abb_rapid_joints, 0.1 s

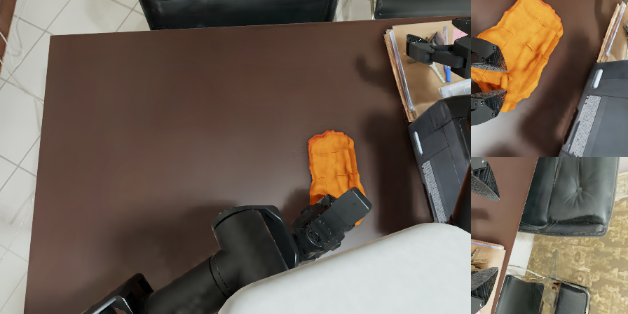R joints -21 -9 -12 -112 34 65 59, 595 -337 205, 79 20 -58, 27 -96 4, 92. L joints -12 12 -58 -118 29 68 19, 281 -170 29, 38 -57 -73, -83 -55 0, 25. Camera 154 64 852, 30 -2 -95, -6 -100 0
T_ROB_R: MoveAbsJ [-21.4,-9.0,-11.7,-111.6,34.0,65.5,59.5], vmax, fine, tool0;
T_ROB_R: g_MoveTo 92.4;
T_ROB_L: MoveAbsJ [-11.6,12.3,-57.8,-118.1,28.5,67.6,19.1], vmax, fine, tool0;
T_ROB_L: g_MoveTo 24.6;

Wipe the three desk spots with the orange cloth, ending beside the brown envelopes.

T_ROB_L: MoveAbsJ [-14.7,8.1,-60.3,-112.7,29.4,66.7,19.9], vmax, fine, tool0;
T_ROB_L: g_MoveTo 0.0;
